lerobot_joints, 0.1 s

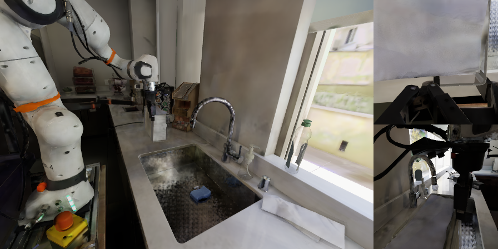R joints 26 -15 7 -139 1 125 -146, 384 243 218, 2 0 -100, -5 -100 -1, 51. Camera 179 -613 490, 43 84 -33, 89 -44 5
{"j1.pos": 25.8, "j2.pos": -14.8, "j3.pos": 6.6, "j4.pos": -139.4, "j5.pos": 1.3, "j6.pos": 125.4, "j7.pos": -146.2, "grip.pos": 58}

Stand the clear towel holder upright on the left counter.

{"j1.pos": 27.2, "j2.pos": -8.9, "j3.pos": 6.8, "j4.pos": -139.7, "j5.pos": 3.0, "j6.pos": 131.9, "j7.pos": -148.6, "grip.pos": 12}
